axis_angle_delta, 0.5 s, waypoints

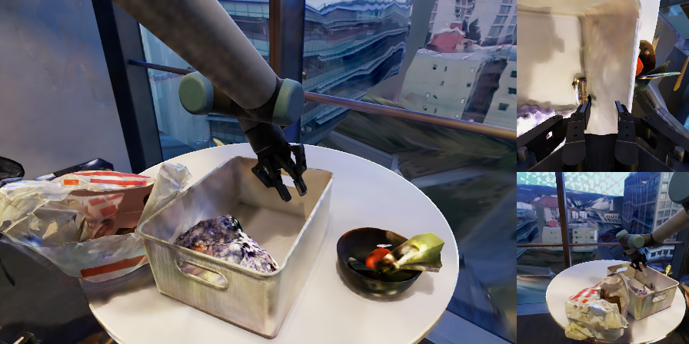R 640 -114 176, -20 -56 -81, -3 -82 57, 33. Camera 70 -285 534, 81 36 -47, 39 -92 -2

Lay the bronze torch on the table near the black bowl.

position: -2.1 -0.7 -11.0; rotation: -0.01 0.20 -0.98 0.8; gripper: 3.3
